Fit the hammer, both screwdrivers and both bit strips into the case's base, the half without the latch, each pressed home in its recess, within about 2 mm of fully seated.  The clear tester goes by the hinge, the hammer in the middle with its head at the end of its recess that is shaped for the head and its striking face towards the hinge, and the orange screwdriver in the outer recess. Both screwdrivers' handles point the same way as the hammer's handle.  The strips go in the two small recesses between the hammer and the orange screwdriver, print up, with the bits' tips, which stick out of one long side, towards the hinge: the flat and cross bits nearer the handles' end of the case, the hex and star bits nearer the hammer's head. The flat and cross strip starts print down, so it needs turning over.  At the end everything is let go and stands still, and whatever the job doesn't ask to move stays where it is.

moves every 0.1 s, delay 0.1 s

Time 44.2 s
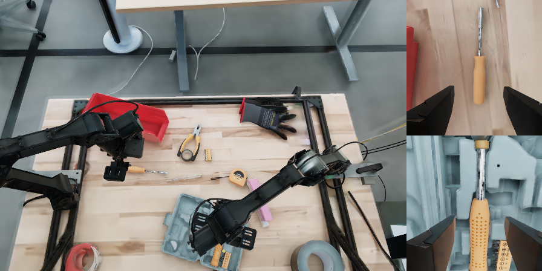C564 R516754285503600498596497474043 L440729340519598502486505401047

hold
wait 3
R498500503
R493500514500498500500
R487501527501496501500
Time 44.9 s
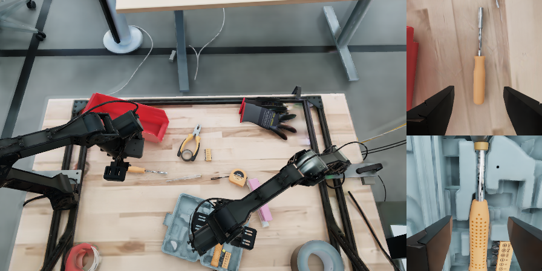C564 R516754286503600498596497474046 L440729340519598502486505401047

R483502541502494501500
R480502553503493501500
R480502562504492501500
R483502569504491501500
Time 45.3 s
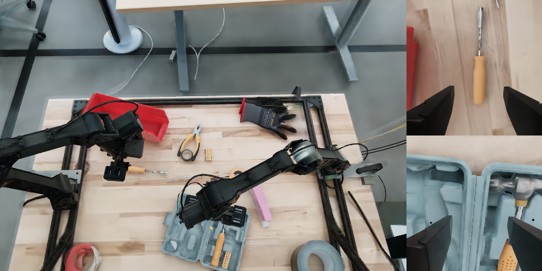C564 R509754303502600501598498482046 L440729340519598502486505401047

R487502573504490501500
R492503574504491500500
R497503572504491499500
R502503567504491499500
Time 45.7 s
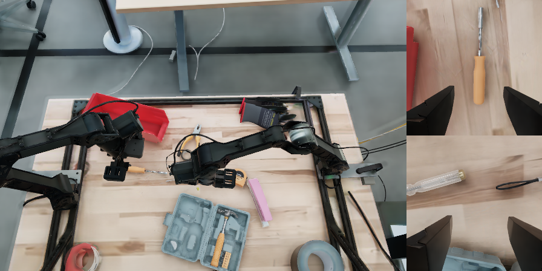C564 R504755333502600505600499494046 L440729340519598502486505401047

R505502560504492499500
R506502550503494498500
R506502536502496498500
R505501521501497499500
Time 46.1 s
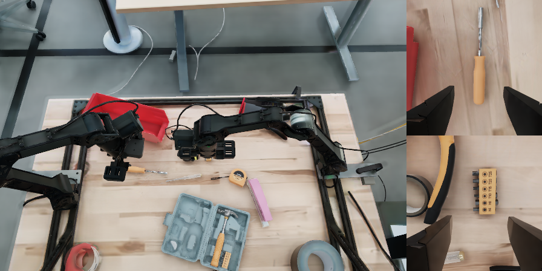C564 R505756356503600509600497504046 L440729340519598502486505401047

R503501507
hold
hold
hold
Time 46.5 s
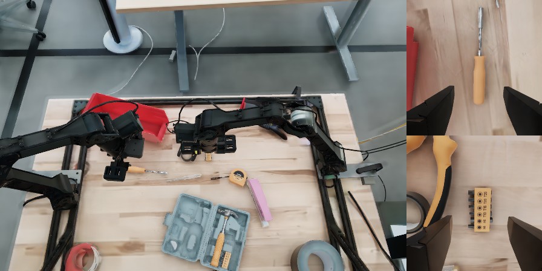C564 R506756359503599510600496506046 L440729340519598502486505401047

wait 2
R500508500500500500492
R502517500500500500492
R502519500500500500495
R501517501
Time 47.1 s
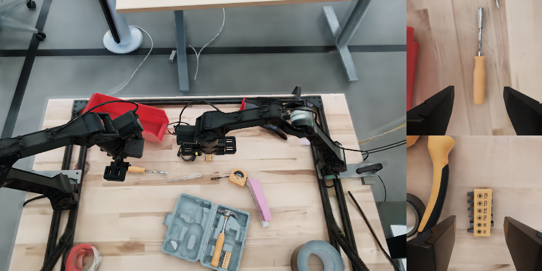C564 R506761359503599510600497506039 L440729340519598502486505401047

R500511501
R500506500
R500503500500500500461
R501502500500500499461
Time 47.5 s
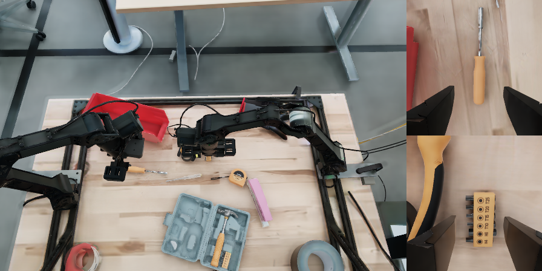C564 R506763359502599510600497506027 L440729340519598502486505401047

R500500500500500500474
R500500500500500500474
R501501500500500500474
R501492500
